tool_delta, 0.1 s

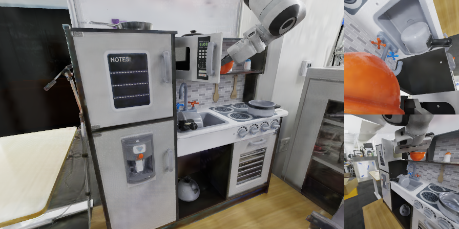R 203 25 704, -77 58 25, -21 15 -97, 8. Camera 290, -1 33 95, 100 3 0

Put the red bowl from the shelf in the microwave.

R478519518497497497494
